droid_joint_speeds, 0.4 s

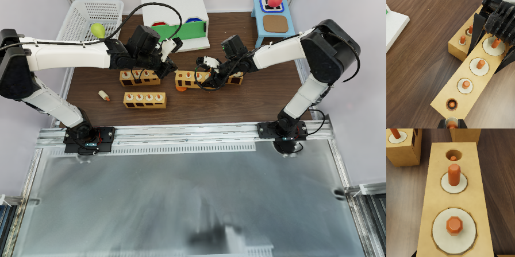R joints 42 93 42 2 -31 -28, 226 -85 66, 7 75 -66, 99 -12 -3, 52. L joints -58 87 58 -14 0 1, 228 40 150, 38 -61 -69, -85 -53 0, 9. Camera -291 -23 746, 39 -1 -92, -3 -100 0

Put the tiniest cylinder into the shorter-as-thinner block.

[0.01, -0.14, 0.11, -0.25, 0.01, 0.00, 0.87, 0.00, -0.48, -0.19, -0.28, 0.00, 0.00, 1.00]
